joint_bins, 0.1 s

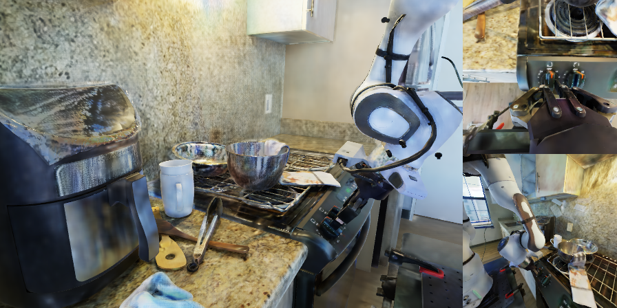R joints -9 7 -11 -159 146 163 15, 339 -126 -3, 51 -1 -86, 0 -100 1, 19. Camera 220 542 335, 52 -82 -25, -84 -54 0

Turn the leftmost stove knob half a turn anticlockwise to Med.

132 128 124 128 128 127 91 0
